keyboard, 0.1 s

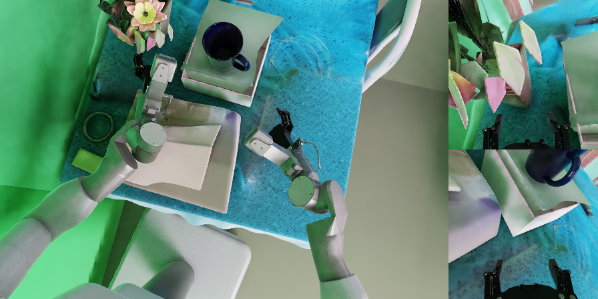R 112 901 237, -27 57 77, 65 -48 59, 70. L -184 849 393, 0 37 93, 92 37 -15, 70. Camera 968, -1 98 18, 100 1 0

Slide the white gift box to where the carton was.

R> d6 w10 e3 j2 L> d1 f4 w3 k1 e1 j1
